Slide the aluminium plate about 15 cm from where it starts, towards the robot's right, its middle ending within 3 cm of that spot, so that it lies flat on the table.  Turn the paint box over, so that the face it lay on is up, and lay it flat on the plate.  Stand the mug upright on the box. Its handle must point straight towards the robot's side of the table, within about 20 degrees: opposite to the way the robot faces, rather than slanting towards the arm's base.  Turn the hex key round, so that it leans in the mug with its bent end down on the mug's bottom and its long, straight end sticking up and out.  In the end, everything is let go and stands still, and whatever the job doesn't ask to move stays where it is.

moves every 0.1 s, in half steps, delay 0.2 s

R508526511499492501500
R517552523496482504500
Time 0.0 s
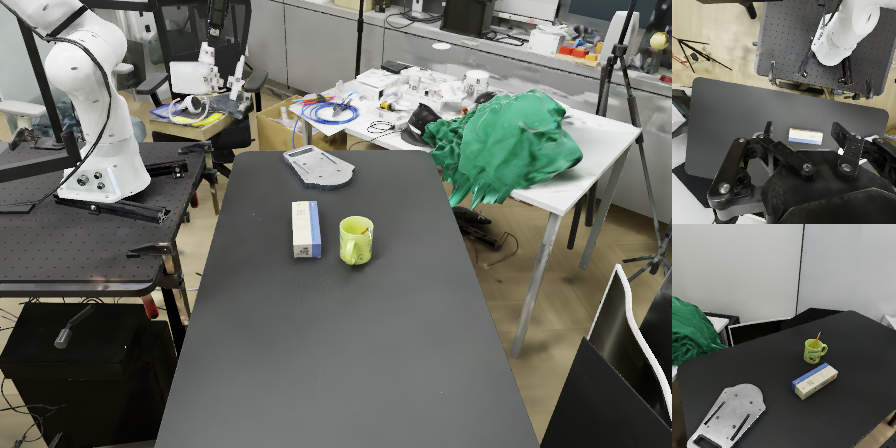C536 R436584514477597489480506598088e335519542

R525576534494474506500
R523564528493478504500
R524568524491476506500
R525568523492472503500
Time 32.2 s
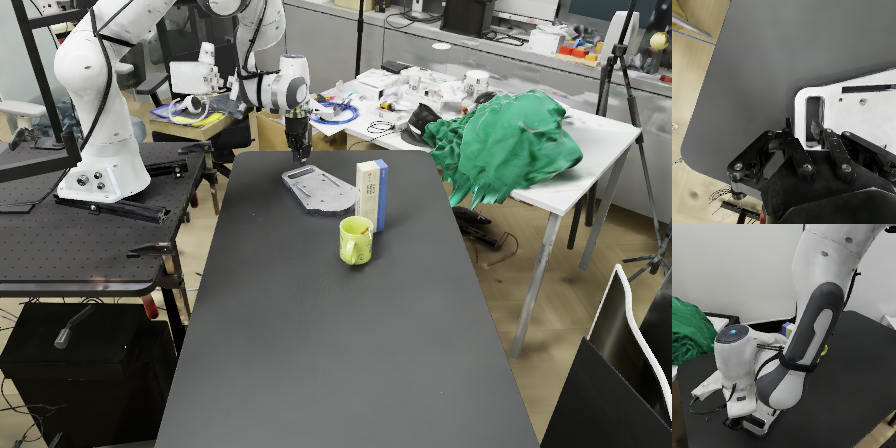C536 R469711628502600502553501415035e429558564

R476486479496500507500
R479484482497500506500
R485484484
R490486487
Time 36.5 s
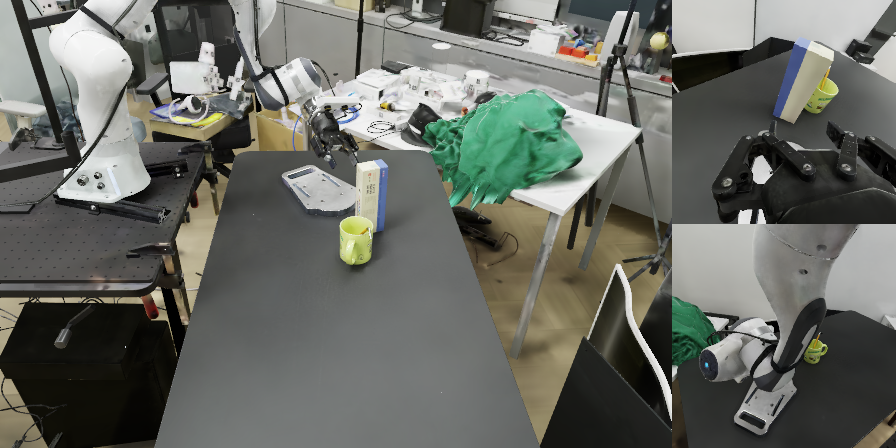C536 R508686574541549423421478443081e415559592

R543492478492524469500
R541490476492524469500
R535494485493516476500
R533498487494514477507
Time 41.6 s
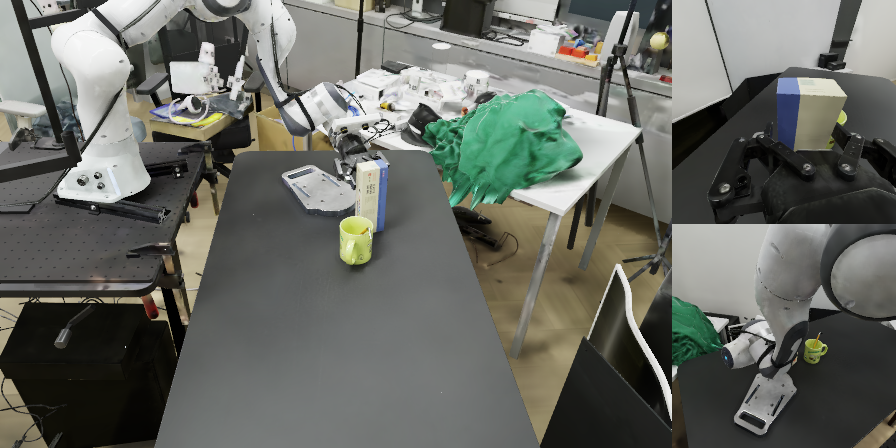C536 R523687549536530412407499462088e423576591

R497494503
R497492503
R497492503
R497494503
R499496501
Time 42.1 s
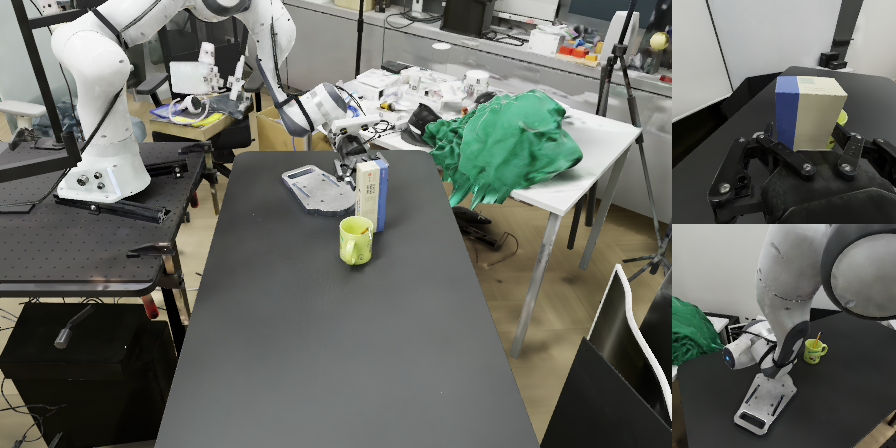C536 R523687549536531412408499462088e423575591

hold
hold
hold
hold
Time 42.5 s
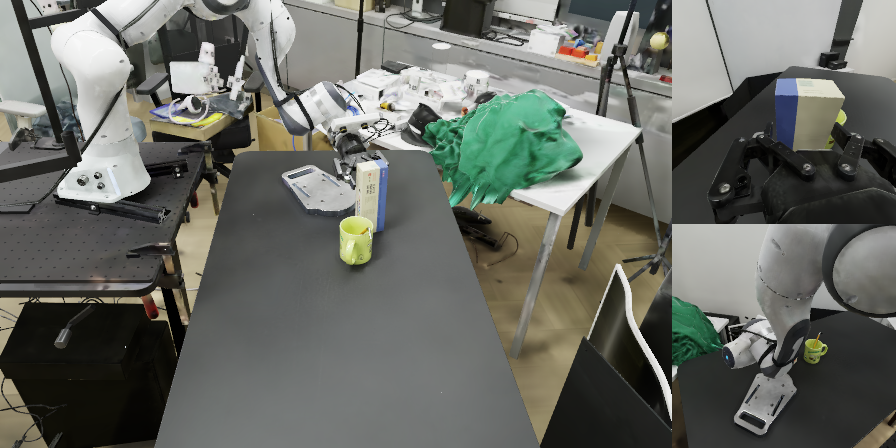C536 R522686549536531412408499462088e423575591

R503504494
R506506489
R506506489
R506508492
R504508496500500500460
R506508497500500500460
R506508497500500500460
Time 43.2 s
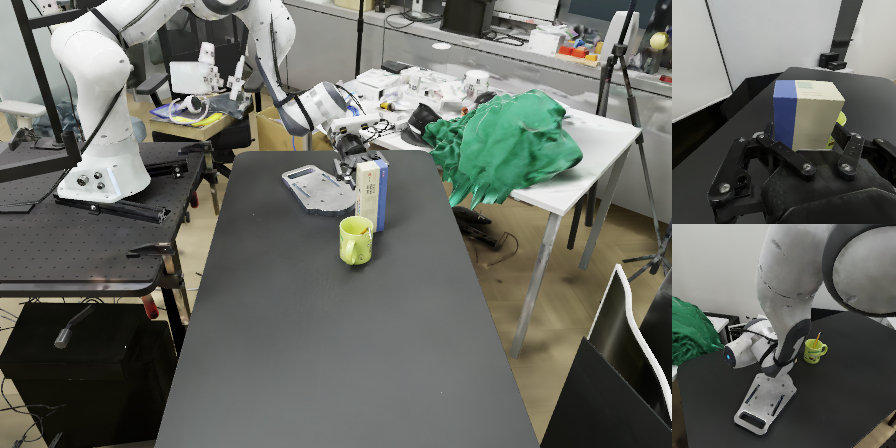C536 R523686548536530412408499462086e423575591

R506508497500500500460
R504508499500500500460
R504508499500500500460
R504508499500500500460
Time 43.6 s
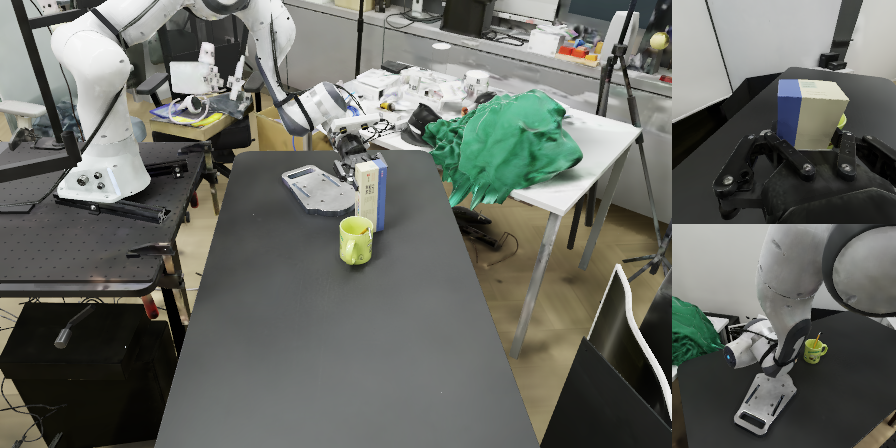C536 R523686548536530412408499462073e423574591

R504508499
R504508499
R504508499
R504508499
R499484507507500504490
R493458513514500506490
R481448530530500513490
R463438542542500520490
R445440549551500526490
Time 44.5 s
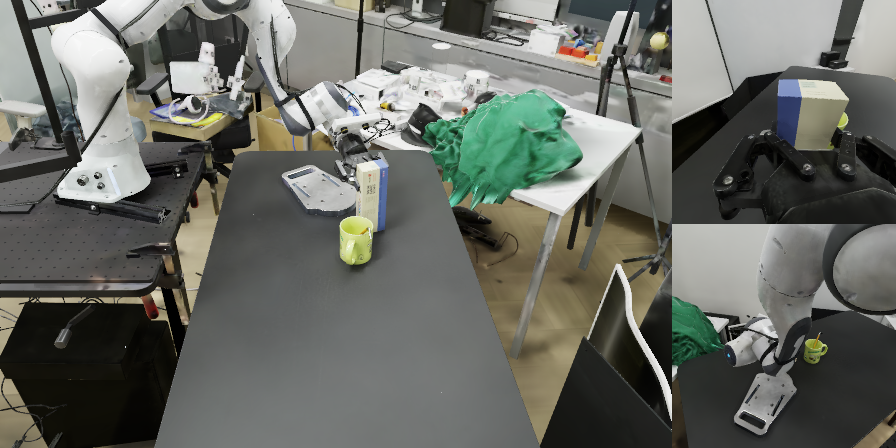C536 R524685550537536414408501461073e422569588

R430444552555500530490
R423458553556500531490
R418472553556500531490
R418488553555498530490
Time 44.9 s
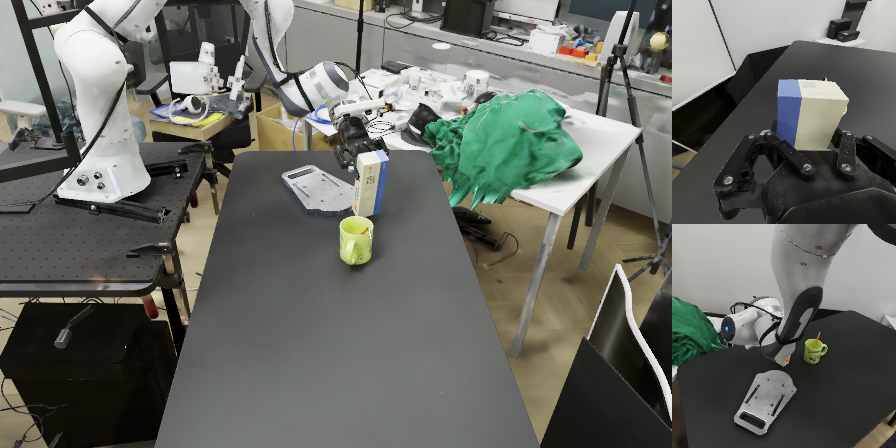C536 R522681556533558425408502460073e421558581

R419500555555496530490
R422508555554496529490
R423512556554496529490
R426516556554496529490
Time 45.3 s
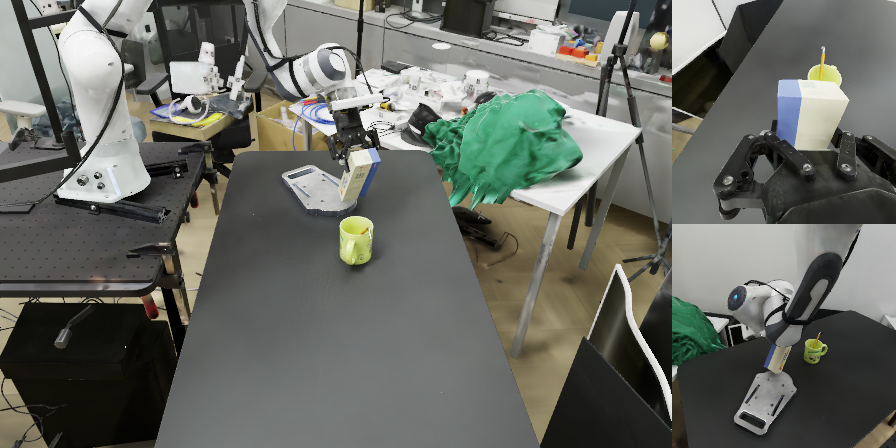C536 R514683564525579445408502461073e419549572

R429518556554494529490
R432522556552492527490
R433524558552492527490
R433528558552492524490
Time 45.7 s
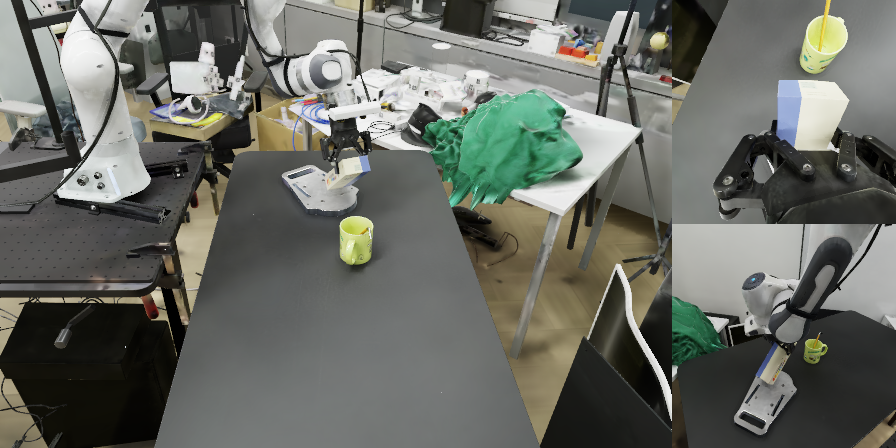C536 R507690572514594469408501461073e420546562

R436532561552492524490
R439540561552492524490
R440548562552492524490
R445554561554492523490
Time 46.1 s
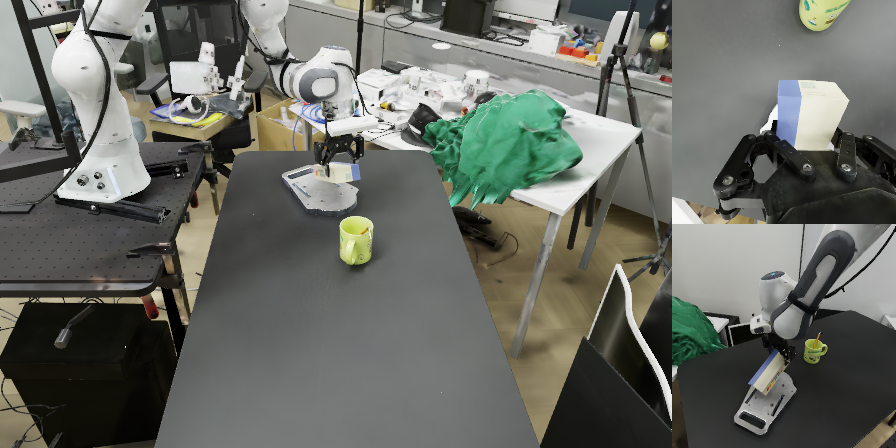C536 R500696579503600495408500461073e423547551

R449554559549492521490
R459542549541492516490
R472538542530492510490
R481534538521492507490
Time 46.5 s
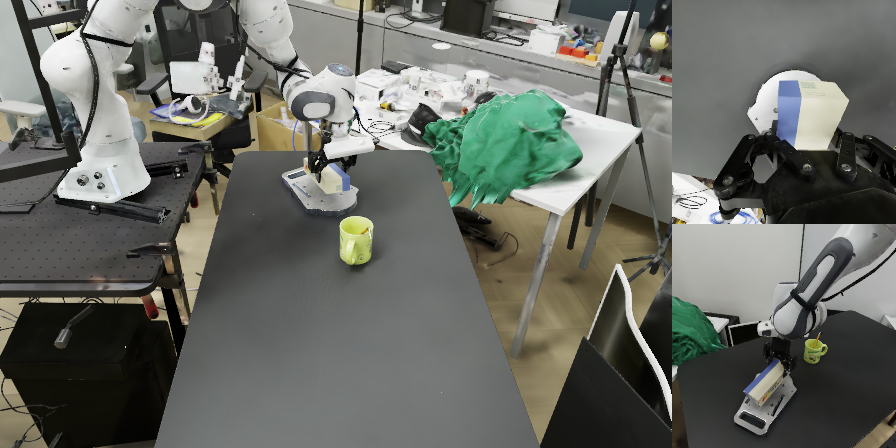C536 R493704585492598518408500461073e428553539

R486530537514492506490
R489524534511492503490
R490520530508492503490
R490516524507492501490
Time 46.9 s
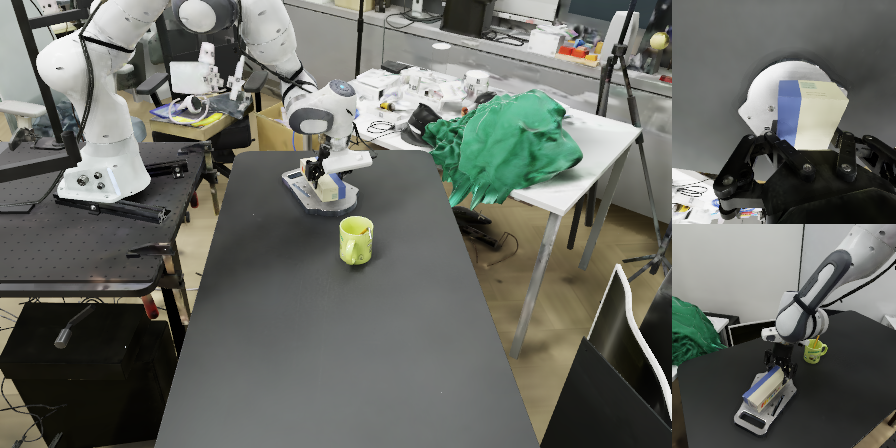C536 R491710588489596526408500461073e431559534

R490514518506492500490
R491514517504492501490
R491514514504492501490
R491510514503492500490
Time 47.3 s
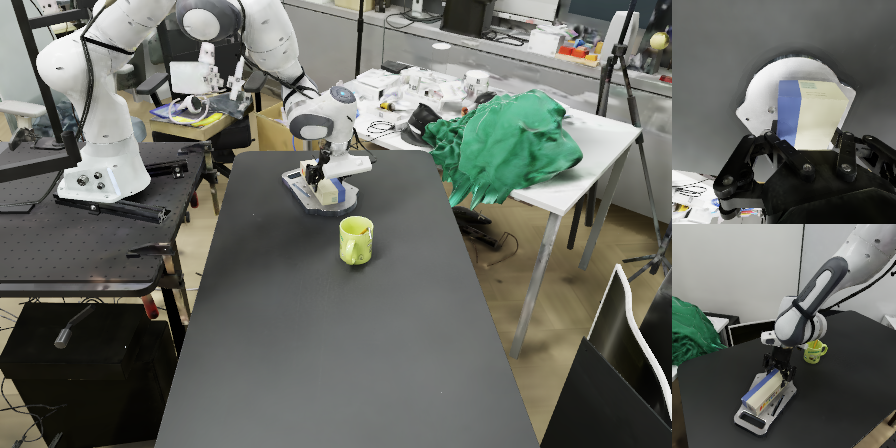C536 R491713589489596527408500460073e432562533

R491506511503492500490
R491504511503492500490
R491504511503492500490
R491504511503492500490
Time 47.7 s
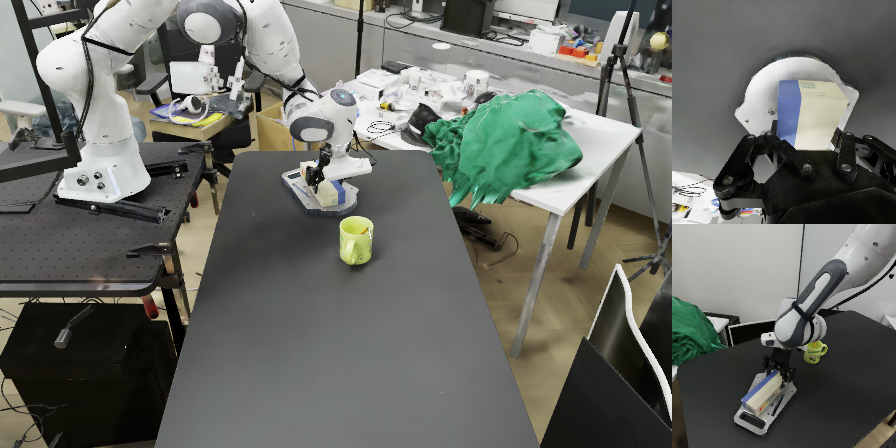C536 R491714589489595528408500460073e433563533

R491504511503492500490
R491504511501494501490
R490504510
R491504508
R491504506
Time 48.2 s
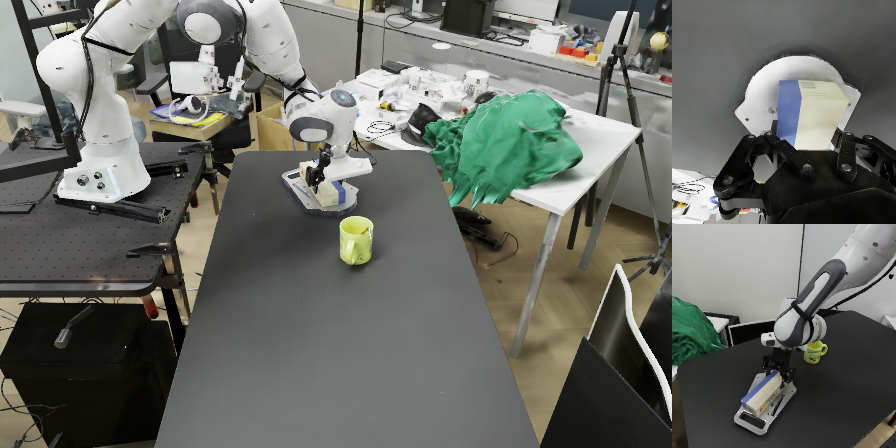C536 R491714590488595529409501458073e433563534

R493504501
R493502499
R493502499
R493502499
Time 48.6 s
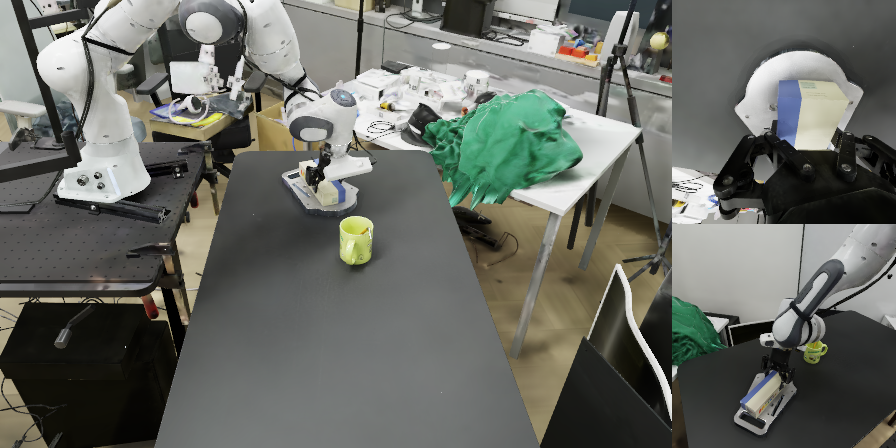C536 R491714591488595529409502458073e433563534

R493502499
R493502499
R493502499
R493502499
R493502499
R493502499
R493502499499498501515
R493502499499498501515
R493502499499498501515
R494500497499500501510
R500494494
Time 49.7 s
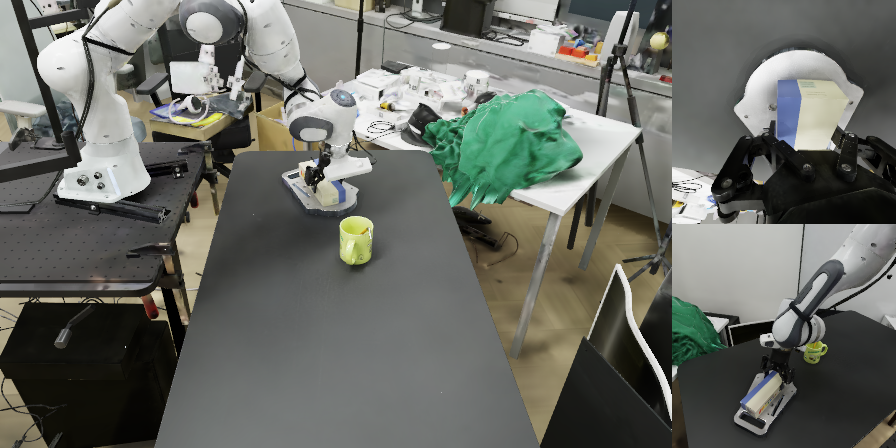C536 R490715591487595529410501457087e433564535

R506490492
R506490492
R506490494
R501490496
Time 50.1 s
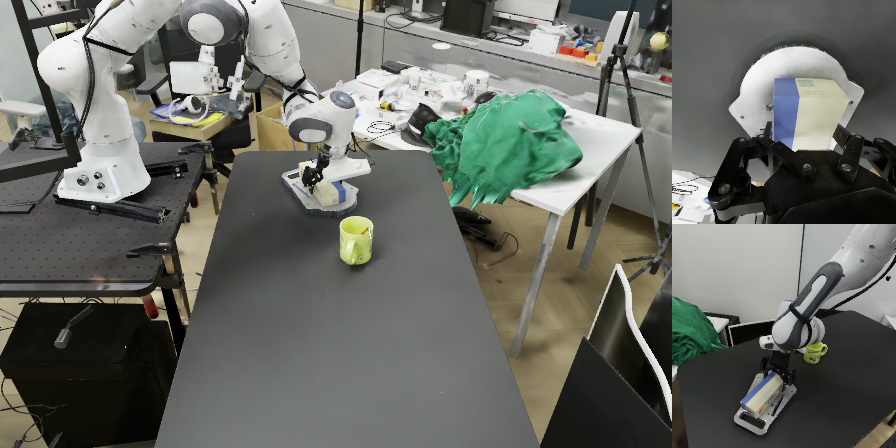C536 R490715591487595528410501457088e433564535

R500492497
R497494497
R500466492
R501440484
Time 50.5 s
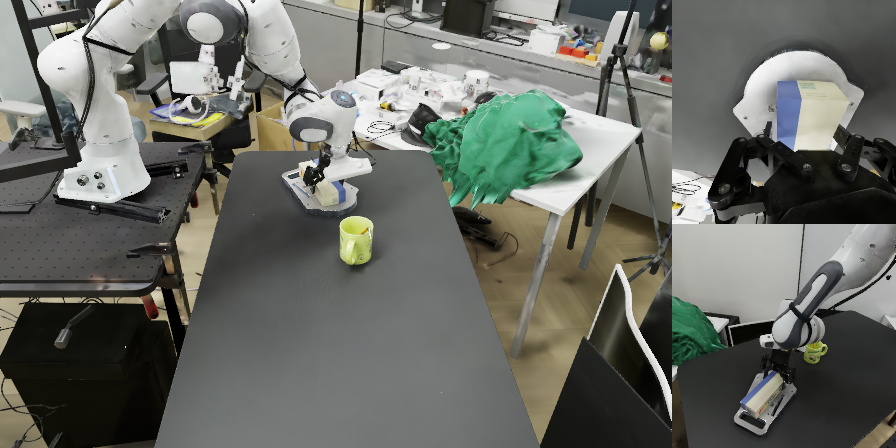C536 R491714590488595528410501457088e433563535

R507416470499496501500
R509402458497494500500
R512418438493484496486
R512440424492478494486
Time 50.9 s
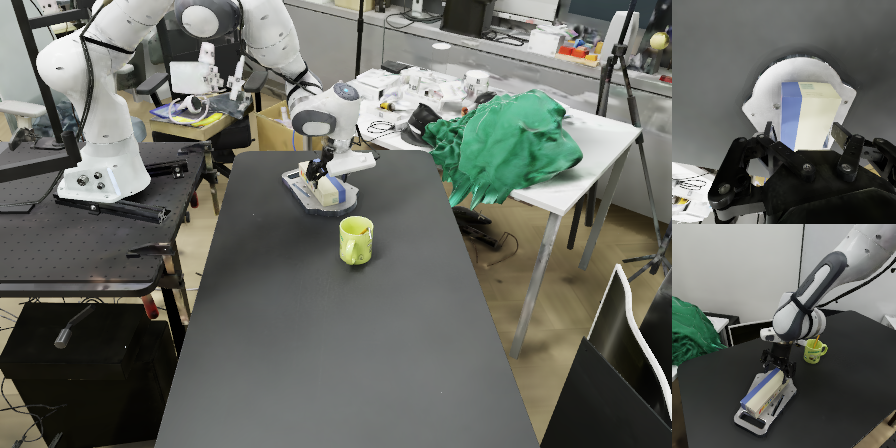C536 R494706587488595527410501457088e430558533

R510460419490474493488
R512476412489470491487
R516482408486468491490
R517484410486468491491
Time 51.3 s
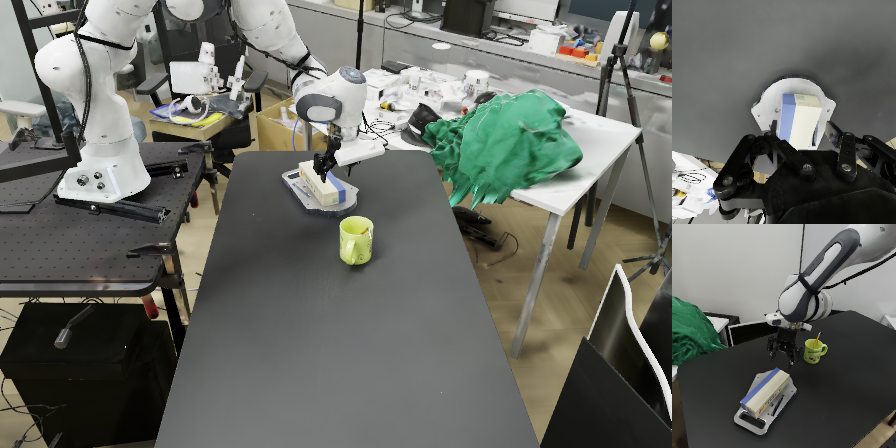C536 R498696574490597522415503447067e425551530

R522482408486468491489
R527480408484466490489
R529480410486466491490
R532480410486466491488
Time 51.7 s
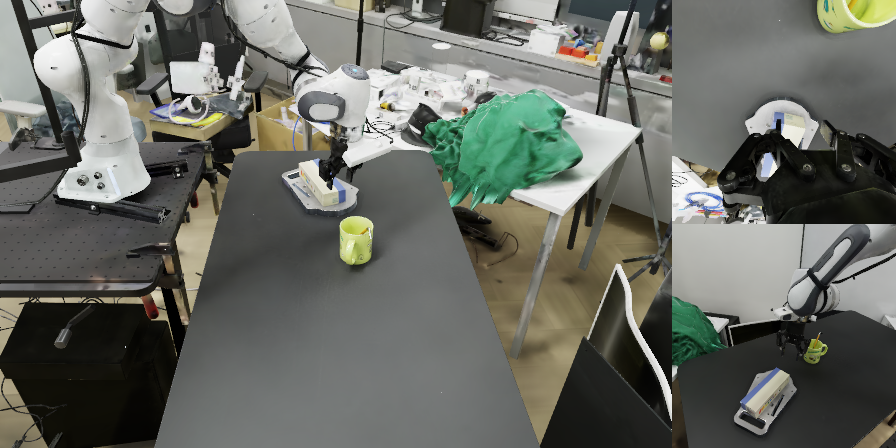C536 R501694562492598516422504437053e423549528

R533480411486468491489
R531484415486470491491
R524490436489476494500
R520492446490478496489
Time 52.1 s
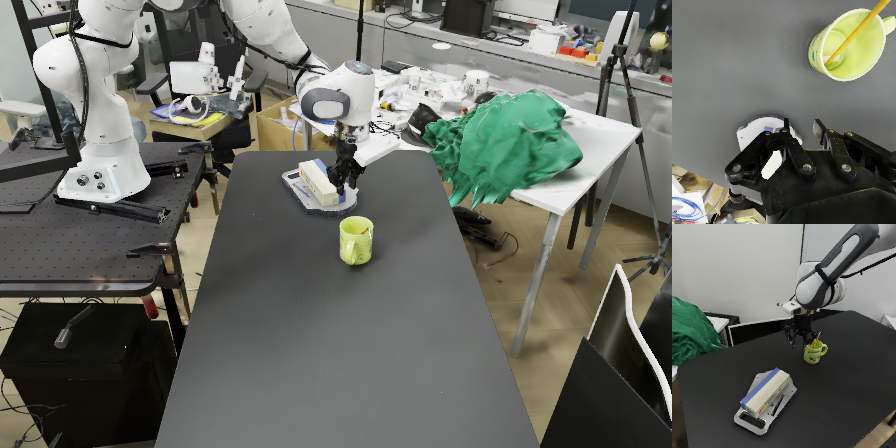C536 R506690549496600509432503427040e422548526

R516494453490480496489
R516494456492482497491
R514494460492484497500
R513496465493484499500
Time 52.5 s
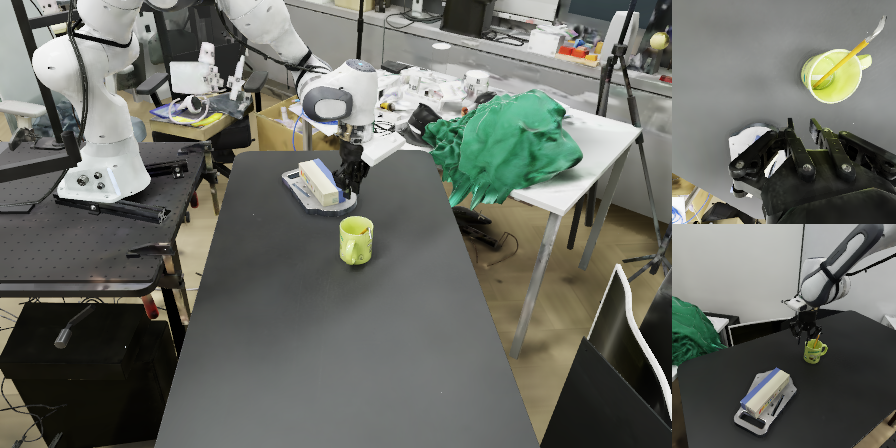C536 R508688542498600505438503422029e421547525

R511498469493486499500
R509500472493488499500
R509500475494488497500
R509500475494488497500
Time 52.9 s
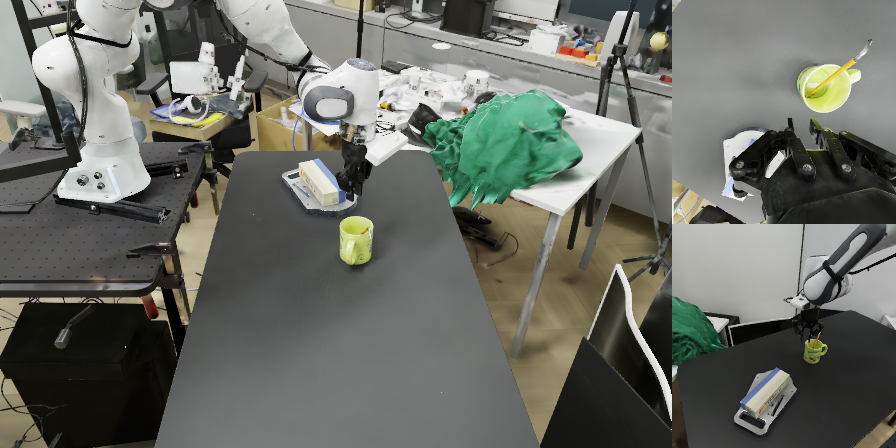C536 R510687538499600503441502419030e420547524

R510500476496490499500
R509502480496492499500
R507502487496492499500
R504504490496492499500
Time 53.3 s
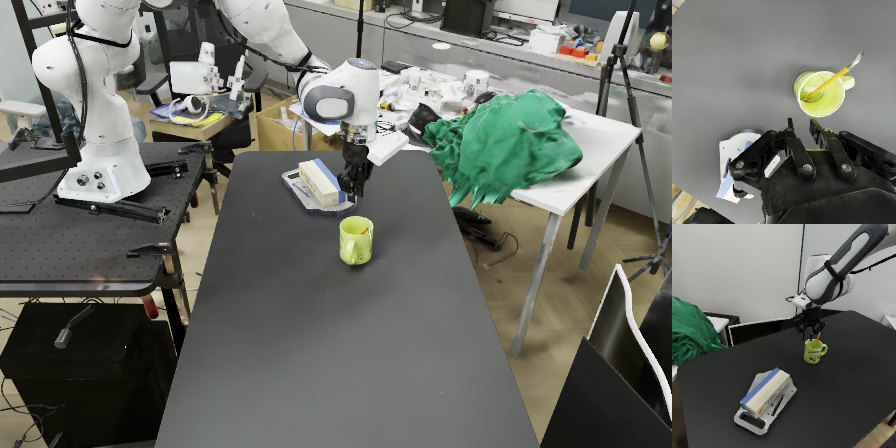C536 R511687536500600502443501418030e420547524

R504504493497494500500
R504504493497494500500
R504504493497494500500
R503506494
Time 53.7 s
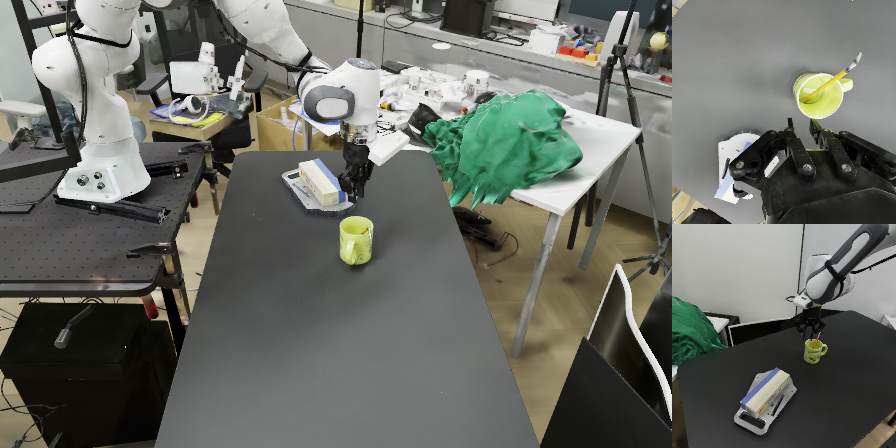C536 R511687535500600501444501417030e420547524

R501506496
R501506499
R503506500
R501506501
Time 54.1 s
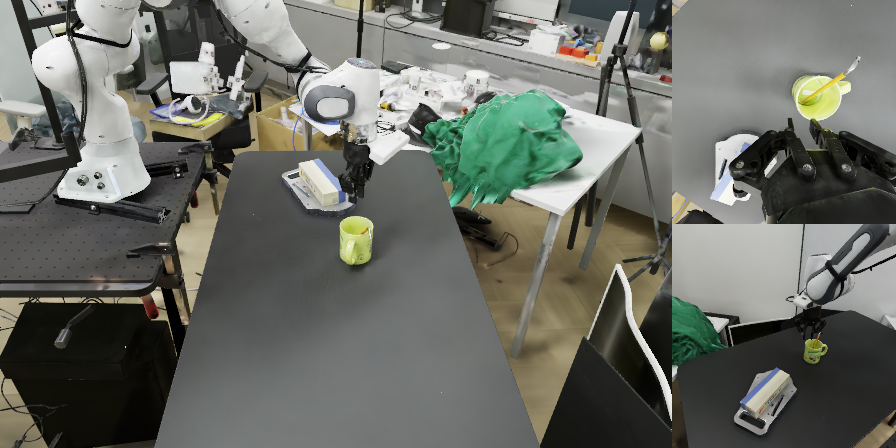C536 R511686534500600500446500416030e420547524

R503506503
R503504503
R501504501
hold
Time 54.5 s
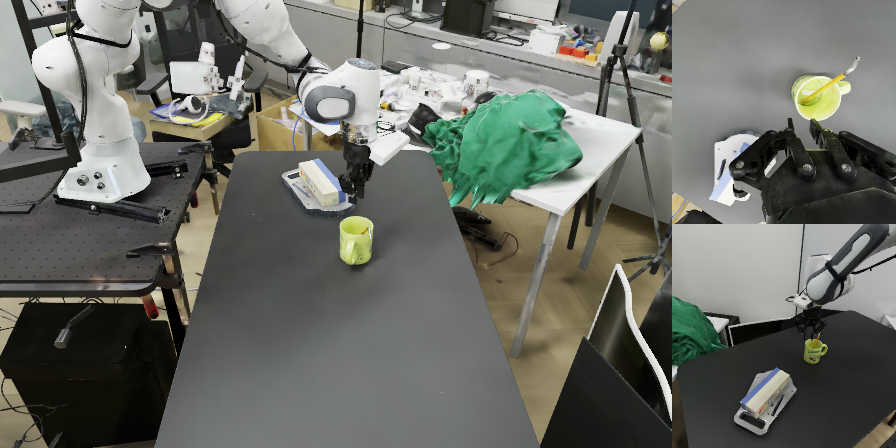C536 R511687534500600500446500416030e420547524

hold
hold
hold
hold
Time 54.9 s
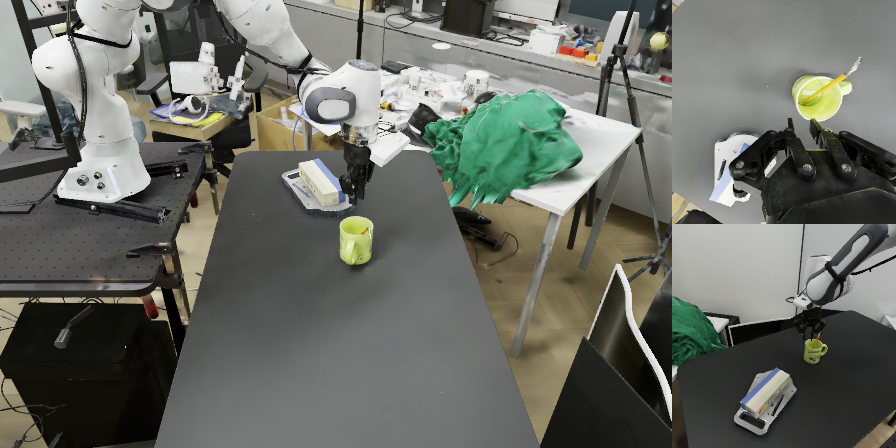C536 R511687534500600500446500416030e421548523

R514510494
R530524487
R541536482
R548548478
R540556483
R531560489
R520558497
